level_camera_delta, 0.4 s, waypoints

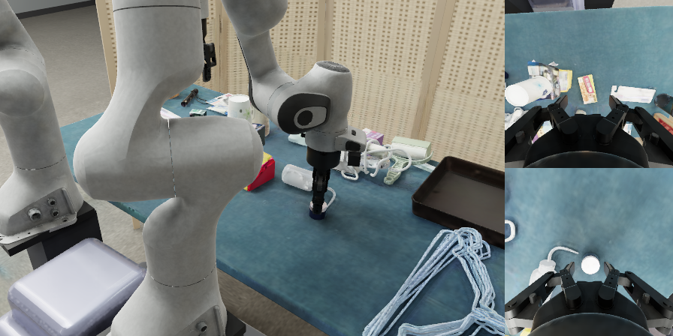R 161 610 864, -1 100 1, -20 1 -98, 62. L -154 410 1169, -1 100 0, -75 0 67, 85. Camera 653, 0 52 86, 100 -1 0

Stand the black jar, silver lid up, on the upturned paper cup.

R506510501498501498499 L500500500500500500501
